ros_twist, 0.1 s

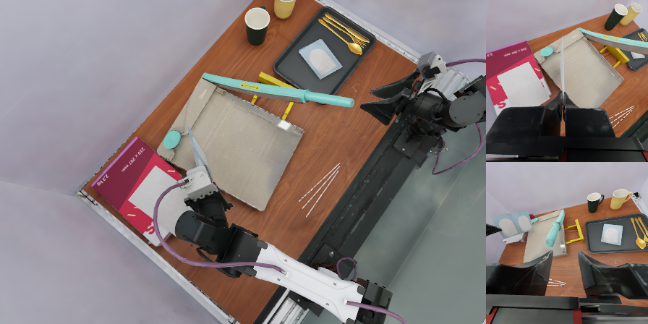R 212 -122 293, 97 10 -21, 5 -97 -25, 55. L 403 303 227, 73 -48 -49, -48 -87 14, 1. Camera 268 330 954, 14 -18 -97, -78 -62 0

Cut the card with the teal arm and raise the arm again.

right_twist: {linear: {x: 0.010, y: 0.110, z: 0.038}, angular: {x: -0.50, y: -0.07, z: 0.31}}
right_gripper: {position: 0.055}
left_twist: {linear: {x: 0.042, y: -0.059, z: -0.032}, angular: {x: -0.53, y: 0.41, z: 0.10}}
left_gripper: {position: 0.000}
